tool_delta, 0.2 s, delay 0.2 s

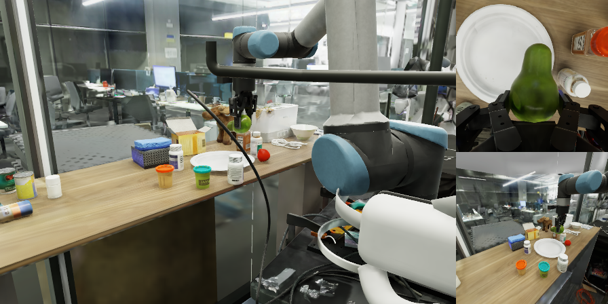R 51 201 1081, 0 100 1, 60 0 80, 56. Camera 343, 0 27 96, 100 0 0

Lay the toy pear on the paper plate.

R506457589500500500460
